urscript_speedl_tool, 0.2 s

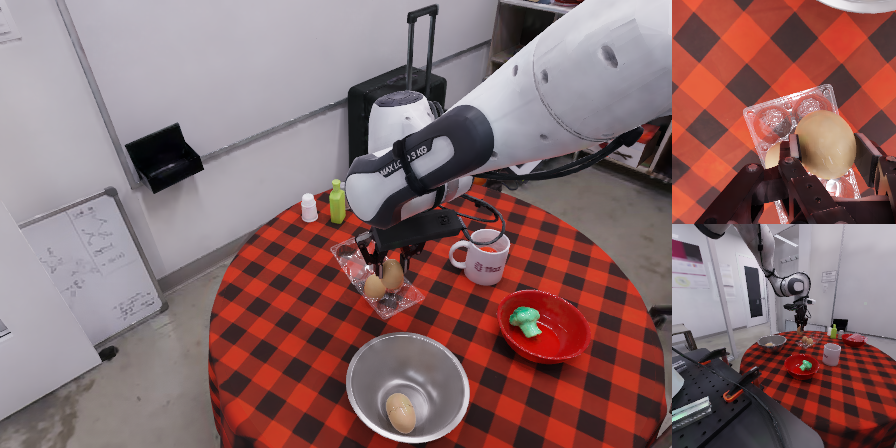R 80 616 615, 1 100 0, -97 0 -24, 44. Camera 750, -3 63 77, 100 4 0

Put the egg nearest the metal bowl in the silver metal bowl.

speedl(in_tool([-0.002, -0.002, 0.001, 0.00, 0.00, 0.00]), a=5)
rq_move(245)
